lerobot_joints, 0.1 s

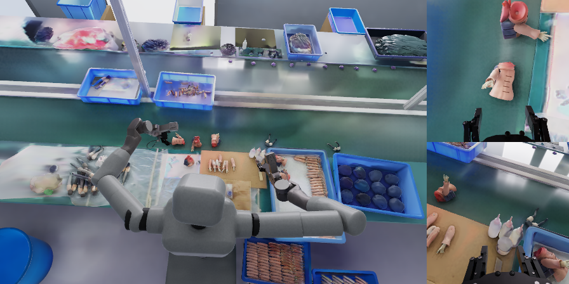R joints -1 111 -45 -131 77 -14 -22, 396 -320 142, 82 21 -54, 32 -94 12, 46. L joints -62 47 69 -70 -10 19 -60, 563 244 59, 26 -38 -89, -96 -18 -21, 69. Camera -167 -36 1328, 49 0 -87, 5 -100 2
{"right_j1.pos": -0.7, "right_j2.pos": 111.0, "right_j3.pos": -44.5, "right_j4.pos": -131.3, "right_j5.pos": 77.4, "right_j6.pos": -14.0, "right_j7.pos": -21.9, "right_grip.pos": 65, "left_j1.pos": -62.5, "left_j2.pos": 47.1, "left_j3.pos": 68.9, "left_j4.pos": -69.6, "left_j5.pos": -10.3, "left_j6.pos": 19.2, "left_j7.pos": -60.1, "left_grip.pos": 98}

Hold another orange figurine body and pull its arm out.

{"right_j1.pos": -0.1, "right_j2.pos": 108.1, "right_j3.pos": -39.7, "right_j4.pos": -131.8, "right_j5.pos": 80.3, "right_j6.pos": -8.9, "right_j7.pos": -20.6, "right_grip.pos": 65, "left_j1.pos": -62.5, "left_j2.pos": 47.0, "left_j3.pos": 68.9, "left_j4.pos": -69.6, "left_j5.pos": -10.3, "left_j6.pos": 19.2, "left_j7.pos": -60.1, "left_grip.pos": 100}
